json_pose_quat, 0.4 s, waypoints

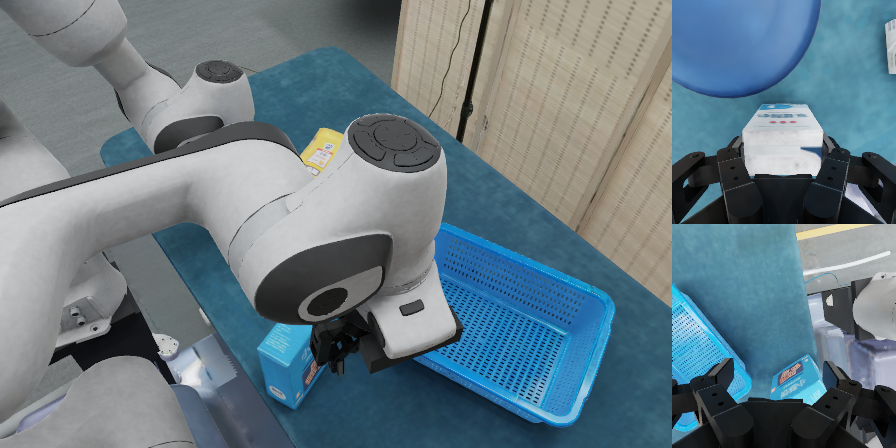R 272 -259 332, 1 0 -100, -98 21 -1, 85. L 320 208 91, 0 -1 -100, -45 -89 1, 60. Camera 60 -496 947, 35 53 -77, 83 -55 0
{"right": {"position": [0.272, -0.259, 0.332], "rotation": [0.001, -0.628, 0.778, -0.004], "gripper": 0.085}, "left": {"position": [0.320, 0.208, 0.091], "rotation": [0.003, 0.973, -0.229, 0.001], "gripper": 0.060}}

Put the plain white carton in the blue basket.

{"right": {"position": [0.273, -0.259, 0.331], "rotation": [0.000, -0.627, 0.779, -0.003]}, "left": {"position": [0.319, 0.207, 0.104], "rotation": [0.002, 0.973, -0.229, 0.001], "gripper": 0.020}}
